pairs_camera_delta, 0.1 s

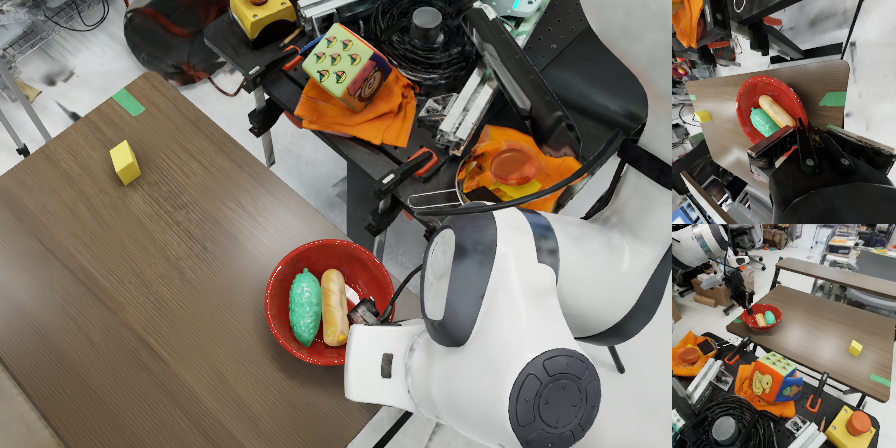R 39 143 690, -29 9 95, 61 78 12, 7. Camera 686, -2 -44 -90

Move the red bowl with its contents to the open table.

position x=-1 y=-1 z=-2 rotation rx=+0.5 ry=-0.3 rz=+0.0 grip=-7
